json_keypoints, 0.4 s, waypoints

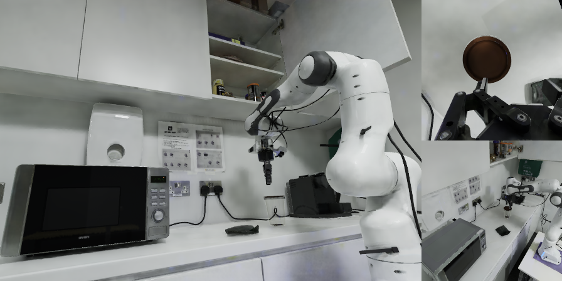R 515 -73 188, 0 1 -100, -83 56 0, 88. Camera -351 599 124, 88 -39 27, -39 -92 -5
{"arm": {"points": [514.8, -74.2, 308.4, 559.3, -103.4, 188.1, 470.2, -43.1, 188.7]}}

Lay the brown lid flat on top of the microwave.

{"arm": {"points": [516.4, -74.9, 307.1, 559.9, -104.0, 187.1, 472.9, -45.6, 187.1]}}
